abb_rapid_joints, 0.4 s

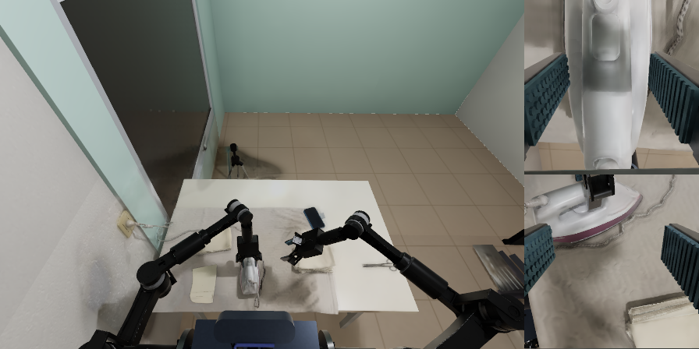R joints 10 31 -105 113 65 -28, 412 -114 270, 18 55 -81, 95 -30 1, 67. L joints 1 98 -40 86 -93 125, 423 48 101, -11 -1 -99, 10 -99 0, 53. Camera -60 -15 1257, 68 1 -73, 1 -100 0
T_ROB_R: MoveAbsJ [10.1,31.0,-105.5,113.5,64.9,-28.4], vmax, fine, tool0;
T_ROB_R: g_MoveTo 67.5;
T_ROB_L: MoveAbsJ [1.5,98.5,-40.5,85.6,-93.1,125.3], vmax, fine, tool0;
T_ROB_L: g_MoveTo 52.7;

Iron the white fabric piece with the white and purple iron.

T_ROB_R: MoveAbsJ [10.1,30.9,-105.4,113.5,64.8,-28.4], vmax, fine, tool0;
T_ROB_R: g_MoveTo 69.2;
T_ROB_L: MoveAbsJ [2.0,99.2,-39.1,85.9,-93.3,126.1], vmax, fine, tool0;
T_ROB_L: g_MoveTo 0.0;
